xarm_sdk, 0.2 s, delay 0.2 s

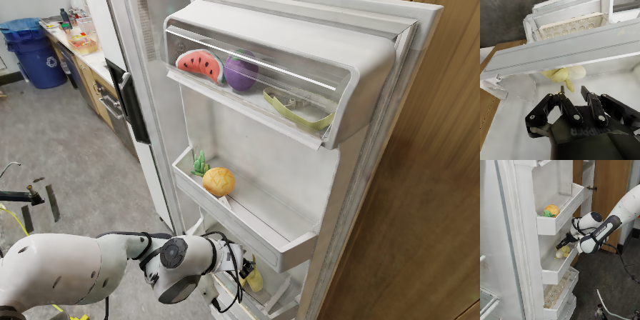R 735 -57 87, 62 -1 -79, 10 99 6, 46. Camera 438 -421 915, 47 60 -65, 77 -64 -3
arm.set_servo_cartesian([734.6, -57.4, 87.0, 175.5, 37.8, 171.6])
arm.set_gripper_position(442)

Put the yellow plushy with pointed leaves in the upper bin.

arm.set_servo_cartesian([756.9, -59.5, 63.3, 176.7, 34.3, 171.9])
arm.set_gripper_position(444)
